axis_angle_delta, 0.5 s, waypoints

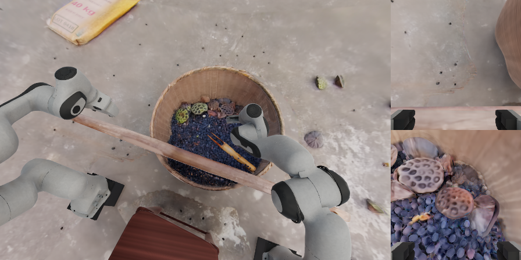R 641 -146 287, 30 4 -95, 35 -93 7, 78. L 337 517 513, 2 1 -100, -1 -100 -1, 78. Camera 67 -46 1310, 38 13 -92, 33 -94 0

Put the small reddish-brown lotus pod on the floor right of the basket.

right position: 2.7 0.8 -6.1; rotation: -0.53 -0.48 -0.70 2.7; gripper: 7.8
